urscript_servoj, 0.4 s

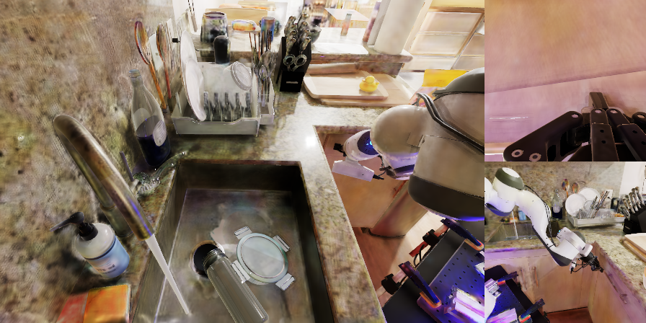R joints 47 78 -59 -123 -34 199 119, 597 -188 33, 43 -59 -68, 82 57 3, 0. Camera 247 611 669, 59 -43 -68, -58 -82 2
servoj([0.8274, 1.3583, -1.0312, -2.1406, -0.5975, 3.4698, 2.0834])
rq_move(254)

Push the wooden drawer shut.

servoj([0.7673, 1.3611, -1.0197, -2.0697, -0.6219, 3.4396, 2.0508])
rq_move(255)
